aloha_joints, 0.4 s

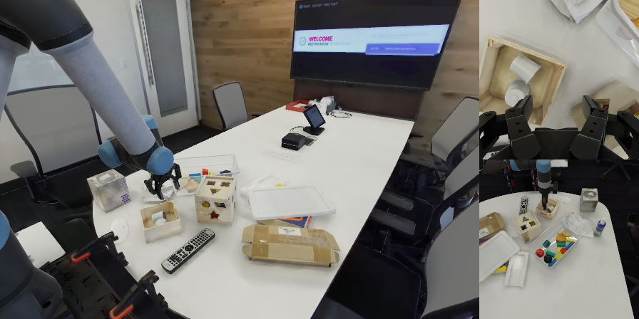R joints -172 -60 127 -165 -94 -79, 476 188 137, 15 -4 -99, 99 -6 15, 62. Camera 65 -487 651, 70 55 -46, 62 -79 -1
[-3.001, -1.040, 2.218, -2.886, -1.633, -1.372, 0.73]

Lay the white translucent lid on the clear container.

[-3.204, -0.997, 1.876, -2.546, -1.591, -1.851, 0.73]
